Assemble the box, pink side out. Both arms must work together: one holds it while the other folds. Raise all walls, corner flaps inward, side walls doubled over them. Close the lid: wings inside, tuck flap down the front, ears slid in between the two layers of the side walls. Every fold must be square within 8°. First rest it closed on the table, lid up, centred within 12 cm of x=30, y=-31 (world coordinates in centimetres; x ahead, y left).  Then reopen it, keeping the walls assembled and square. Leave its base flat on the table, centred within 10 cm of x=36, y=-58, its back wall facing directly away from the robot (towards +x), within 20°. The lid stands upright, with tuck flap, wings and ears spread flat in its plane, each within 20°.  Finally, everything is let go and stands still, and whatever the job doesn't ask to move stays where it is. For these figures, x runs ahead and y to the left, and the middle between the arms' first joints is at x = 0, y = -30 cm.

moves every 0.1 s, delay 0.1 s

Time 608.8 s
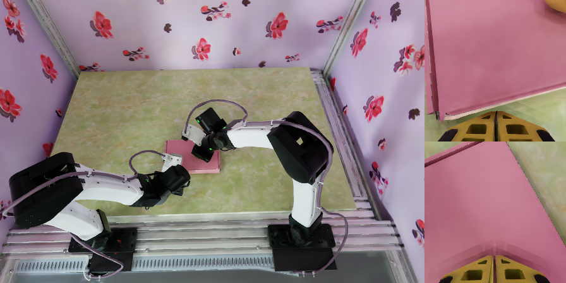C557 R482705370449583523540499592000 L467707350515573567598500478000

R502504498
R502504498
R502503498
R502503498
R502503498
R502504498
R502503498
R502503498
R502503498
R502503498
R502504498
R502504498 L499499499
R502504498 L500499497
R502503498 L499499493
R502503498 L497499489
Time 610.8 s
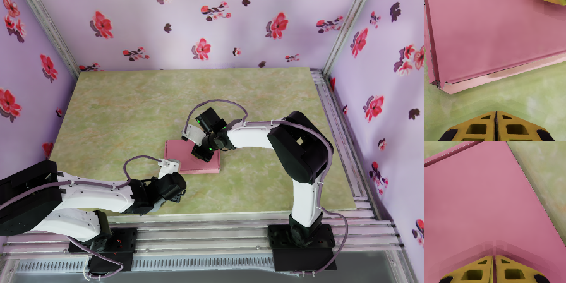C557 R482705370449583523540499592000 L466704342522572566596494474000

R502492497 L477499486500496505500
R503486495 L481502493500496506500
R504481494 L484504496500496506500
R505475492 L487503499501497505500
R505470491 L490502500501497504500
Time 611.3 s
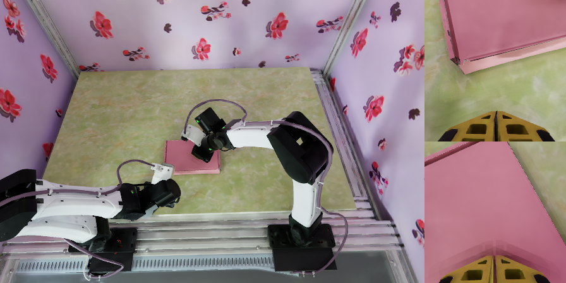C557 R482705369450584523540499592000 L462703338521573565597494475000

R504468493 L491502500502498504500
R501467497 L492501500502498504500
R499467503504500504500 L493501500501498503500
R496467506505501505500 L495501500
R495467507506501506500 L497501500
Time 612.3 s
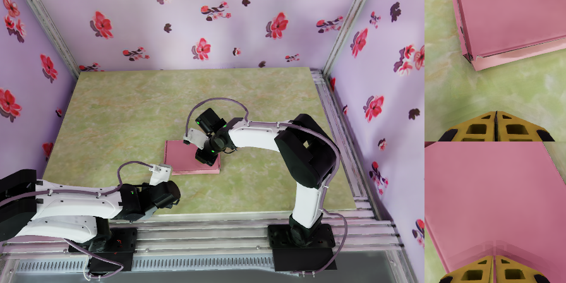C557 R486701364455587518540502592000 L460703338517573567597498478000

R492484510505500505500
R494493506503500503500
R496498505502500502500
R496498504502500502500
R497499504
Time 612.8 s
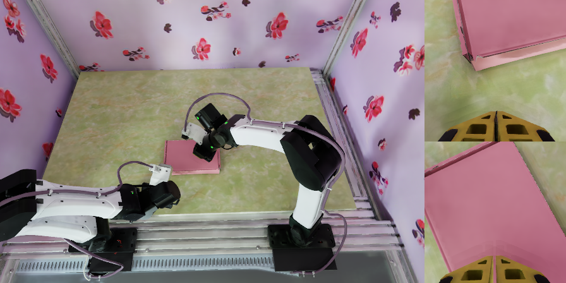C557 R484697365452585521540500592000 L460703338517573567597498478000

R497499502
hold
hold
R501502500
R501502500
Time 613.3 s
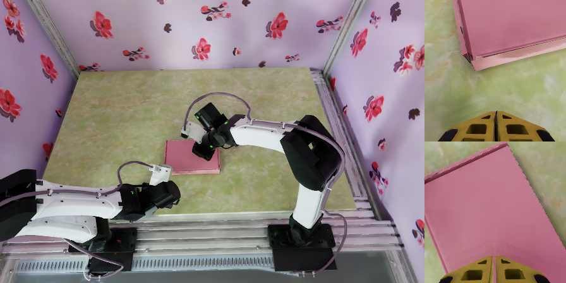C557 R483697366451584522540499592000 L460703338517573566597498478000

R501502499
R501502499
R501502499
R501502499
R501502499
R501502499
R501504500 L502501502
R501507500 L504502504
R502513502 L508504510
R503519503 L514504514
R504525503 L518503519501501497500
R506531503498499498500 L523501521501502495500
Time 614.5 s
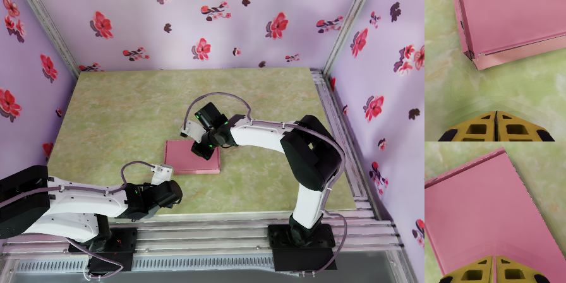C557 R482696368449583524540498591000 L459707339512574566598503479000

R506532501497499498500 L525496522502502494500
R505530499497499498500 L526493522502503493500
R503526497497499498500 L522493519501503494500
R502523497497498498500 L518493516501503494500
R503522496497498498500 L516493513500503495500
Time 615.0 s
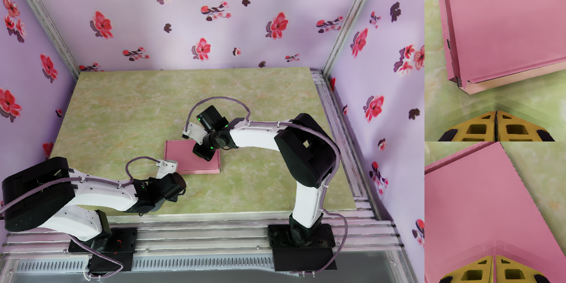C557 R483701369450583525541498591000 L462709345512574567598502479000

R503522495497498498500 L515494511500503495500
R504521494496498498500 L514494510500502495500
R504520494496499497500 L514493510500502496500
R504520494496498497500 L513493510500502496500
R505519494496498497500 L512494511500502496500
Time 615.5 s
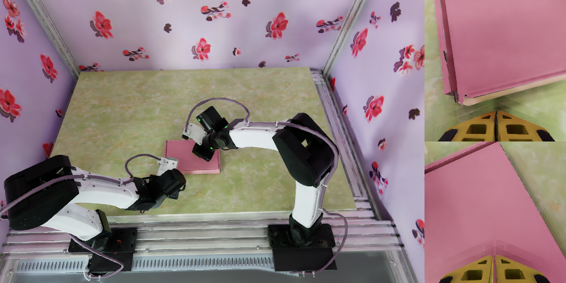C557 R483702370449582525541498591000 L462709347513574566598502479000

R505519494496498497500 L512494510501502496500
R504517494496499498500 L513494510501502496500
R503510496497499499500 L513494508500502496500
R502506497 L512494507500502496500
R502507497 L511494507500502496500
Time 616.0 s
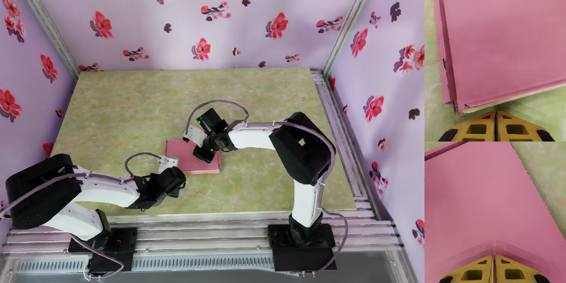C557 R483705369450583523540499592000 L462709349513573567598502478000

R502506497 L511494506500502496500
R503506497 L511494506500501496500
R503506496 L511494505500501496500
R503506496 L509494504501501497500
R503506497 L505496503
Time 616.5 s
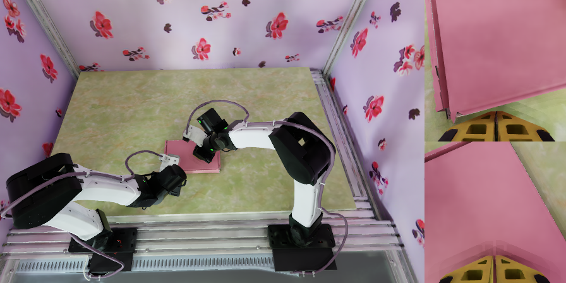C557 R483705369449583523540499592000 L464708350516574566597500477000

R503506497 L502497502
R503506497 L501498502
R503506496 L501498502
R503506497 L501498501
R503506497 L501498499
R503506497 L501498497
R503505497 L501497492
R503505497 L500497489
R503503497 L495495484
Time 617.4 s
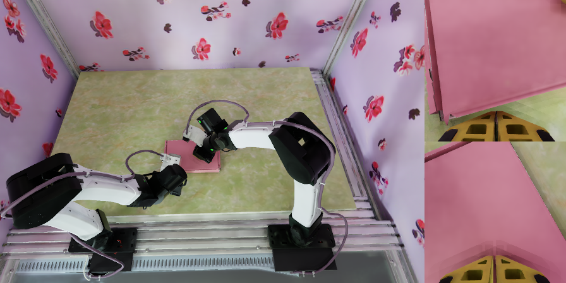C557 R483705369449583523540499592000 L466708349518573566597499476000

R503501497 L489493481
R503498496 L479492476501497502500
R503494496 L470496471500496504500
R504489494 L465502472499496507500
R505484492 L464506476498495509500
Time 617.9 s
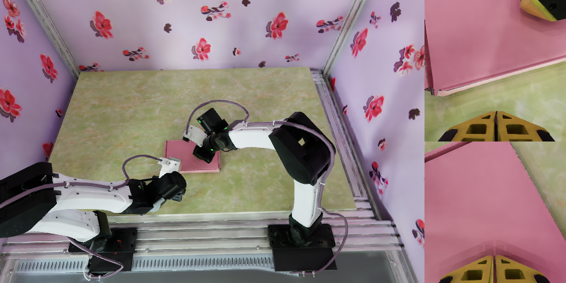C557 R483705369449583523540499592000 L468702342525570567596491473000

R505479491 L467510485498495509500
R506474489 L470512490499495509500
R506473490 L473512493499496509500
R504472493 L477511494500497508500
R501473496 L479510495500497508500
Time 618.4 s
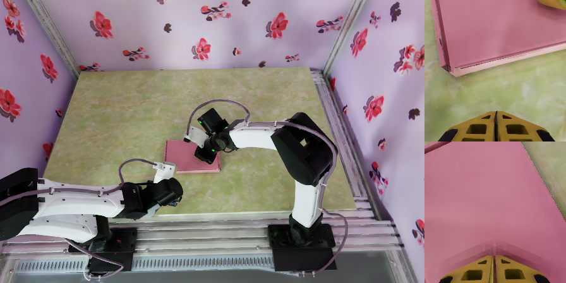C557 R485705367452585520540501592000 L465701339523571566596492475000

R500473498502501502500 L479509495500497507500
R498472499503501502500 L482508496500498506500
R498472500503501502500 L488504497500498504500
R498472500503501502500 L494502499
R496473502504501503500
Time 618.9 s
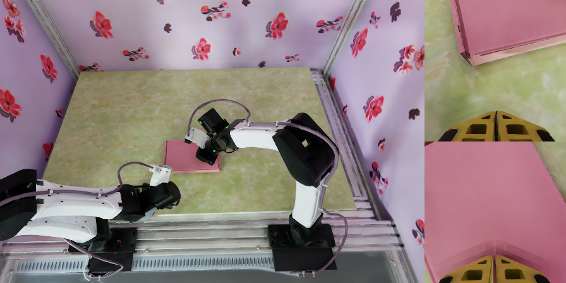C557 R487705364454587517539503592000 L460704337517573566597498477000

R493474507506501504500
R492479510506502505500
R495488509504502503500
R498496506502501502500
R498499505
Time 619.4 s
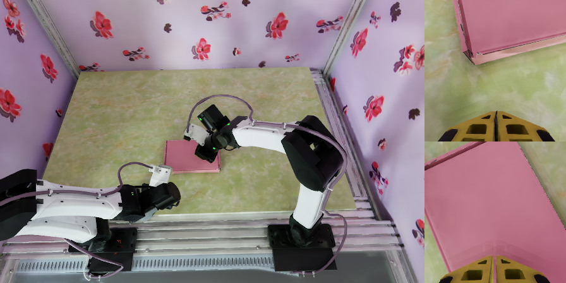C557 R486698365452585520540501592000 L459704337516573567597498478000

R498499504
R498499504
R498499504
R498499503
R498500502
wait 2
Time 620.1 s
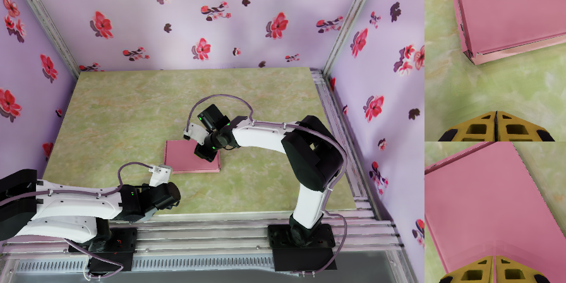C557 R485698366451584521540500592000 L459704337516573567597498478000

hold
R500502499
R501502499
R501502499
R501502499
R500502499
R500502499
R500502499
R501502499
R501502499
R500502499
R500502499
R500502499 L500499500499501499514
R501502499 L499498500498501498506
R501502499 L494494502493503490510
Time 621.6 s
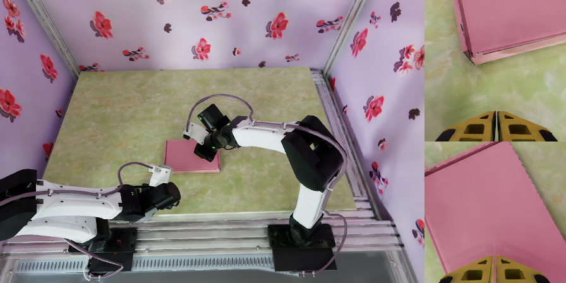C557 R485698366450584522540500592000 L459704337517573567597498478008

R500502499 L489489504487504483505
R500502499 L486486506479506477523
R500502499 L489486503473511474518
L497495499465516477522
R501502499 L511494496461520476513
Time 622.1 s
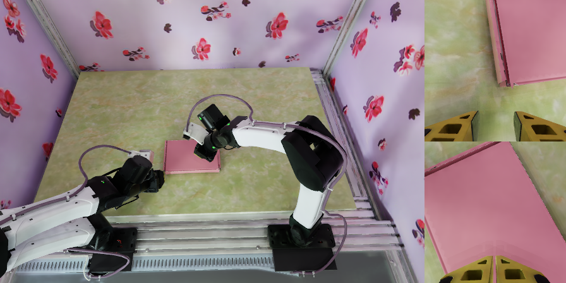C557 R485698366450584522540500592000 L449698346529577557595471490032

R501504495 L527487499461521474518
R501506490 L531485501461519473512
R501508485 L528487498467516476512
R502510480 L524489496473513479507
R501504485 L521497489481510484505
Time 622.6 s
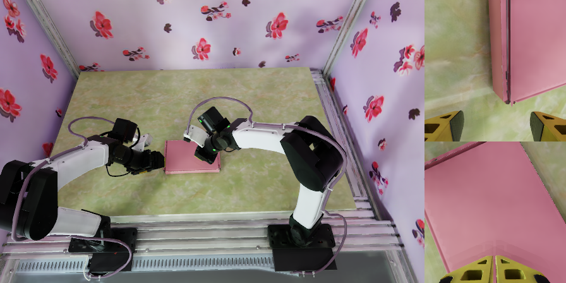C557 R485701362451585519539501592000 L451699355553584512585447500058

R500496494502502501500 L518503487487507488500
R500490502504503502500 L516504488492505490500
R500489503504502502500 L515505491495504492500
R500489502504502502500 L512503493496503493500
R501490502504502501500 L511502493497503493500
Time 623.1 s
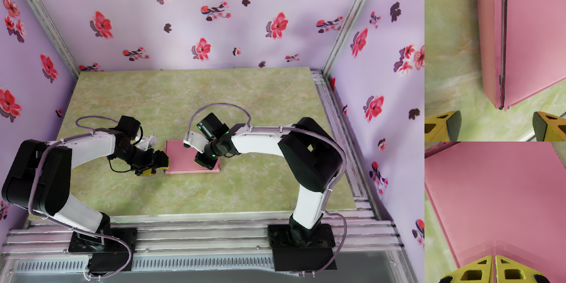C557 R485703360452586519539502592000 L453702353557582503582443502059

R501491501503502501500 L510500493497502494500
R500494501 L509499492497502494500
R501498500 L509499492496502494500
L508499491496502494500
L508498491496502494500
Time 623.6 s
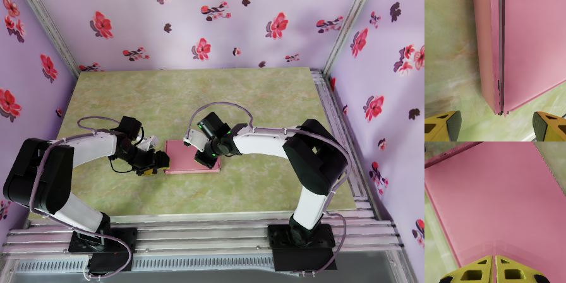C557 R485700361451584522541500591000 L454703354558582503582442501059

L507498492496501495500
L505498495497501496500
L503499496
L501500498
hold
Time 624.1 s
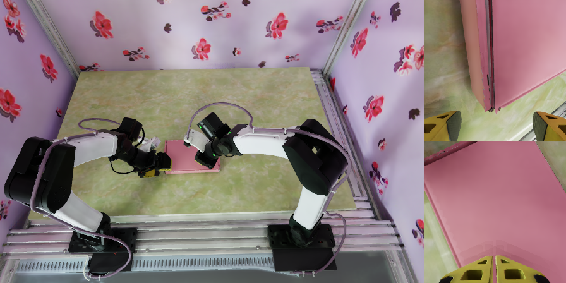C557 R486701361451585522541500591000 L456703352562578499578438502059

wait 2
R499503499
R498506499 L500501500
R497510498 L501501501
R496515498 L503501502
R497517499 L504501504
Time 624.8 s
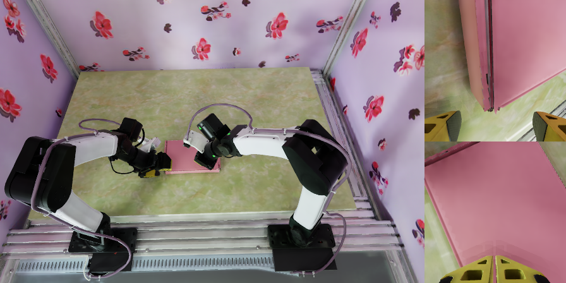C557 R485701360451584522540499592000 L456703352562578499578438502059

R498518501 L505500506
R499519502 L504499508
R500520501 L504497509503500500500
R501521500498501498500 L503496510504500500500
R502522500497501497500 L503496511504500500500
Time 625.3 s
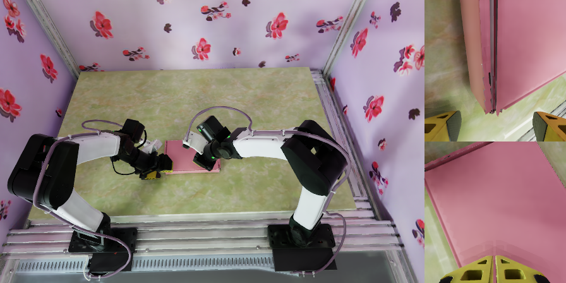C557 R484702360449582524540499592000 L457705350562579496579438504059

R502521500497500497500 L503496511504500500500
R502520500497500497500 L504496511505500500500
R502518500498500497500 L505495511505500500500
R502518499497500497500 L506496509504500500500
R502519499497500497500 L507497508503499500500
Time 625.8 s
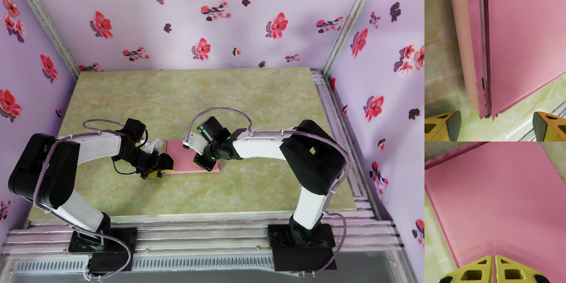C557 R484702360448582524540499591000 L458704351562578497578438503059

R502519499497500496500 L508497508503499501500
R503516499498500497500 L508497508
R502509500 L507497508503499501500
R503508499 L505497509503499501500
R504508498498500497500 L504497509503499501500
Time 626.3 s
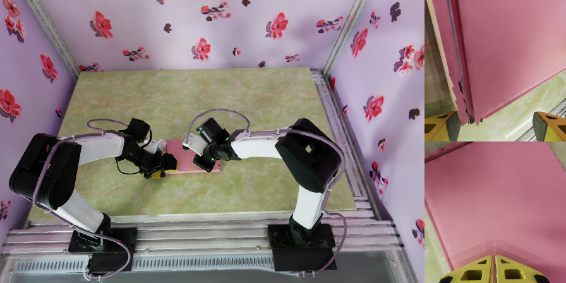C557 R483705361449583524540499591000 L461704351562578496578438503059

R504508497498500497500 L503497509503499501500
R505508497498500497500 L503497509504500501500
R504508497498500497500 L503497508504500500500
R504507497498500497500 L503496507504500500500
R504507497498500497500 L503496506504500500500
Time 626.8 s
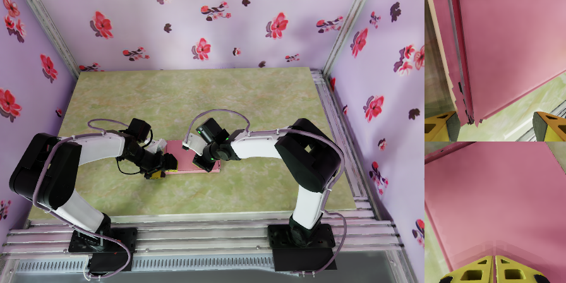C557 R483705361449582524540499591000 L461704351562579496579439504059

R504507497498500497500 L503496504504500500500
R504507497497500497500 L503495503504500500500
R504507497497500497500 L502495502504500499500
R504507497498500497500 L501495501504500499500
R504507497498500497500 L501494500504500499500
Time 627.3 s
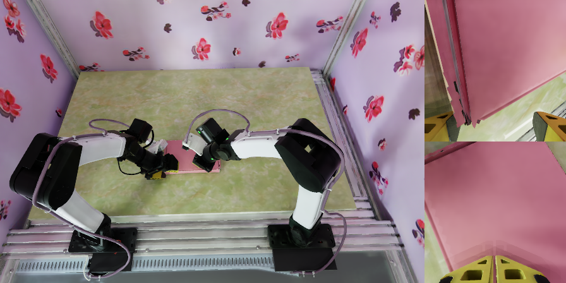C557 R483705361449582524540499591000 L462704350561579496579439504060

R504507497498500497500 L501493498504500499500
R504507497497500497500 L501492497504500499500
R504507497498500497500 L501492496504500499500
R504507497498500497500 L500492495504500499500
R504507497498500497500 L499492495503500499500
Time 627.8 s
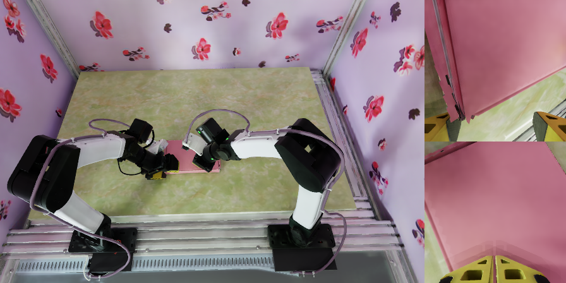C557 R483705361449582524540499591000 L462703350561579497579439504060

R504507496497500497500 L498493494
R504507496497500497500 L498493493
R504507496497500497500 L498493492
R505507497497500497500 L497493491
R504507497498500497500 L496495491
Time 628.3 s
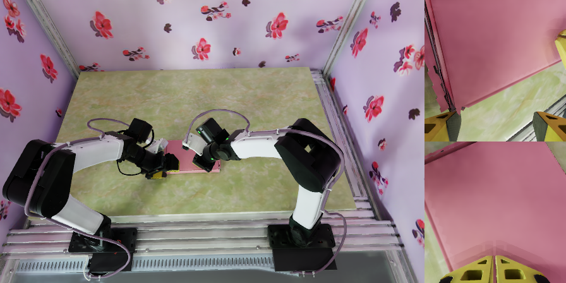C557 R483705361449582524541499591000 L463701349562578499578438502060

R504507497498500497500 L493497488
R504507496498500497500 L491498485
R504506496497500497500 L488498482
R504506496497500497500 L486498481
R504504496497500497500 L487499483
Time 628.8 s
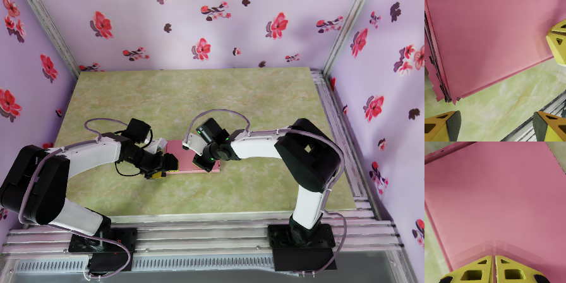C557 R483705361449582524541499591000 L463699348563578501578437500060

R504502496497500497500 L489500485
R505502496498500497500 L491502488
R505501497498500497500 L492502489
R504501497498500497500 L492502490
R504501496497500497500 L492501490
